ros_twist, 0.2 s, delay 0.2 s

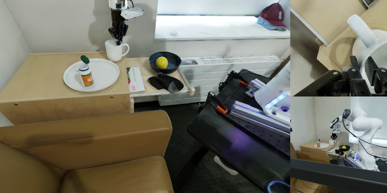R 743 187 124, -3 8 -100, -21 97 8, 17. Camera 103 629 498, 47 -50 -72, -69 -72 5

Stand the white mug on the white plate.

twist: {linear: {x: 0.000, y: 0.000, z: 0.000}, angular: {x: 0.00, y: -0.02, z: 0.01}}
gripper: {position: 0.000}
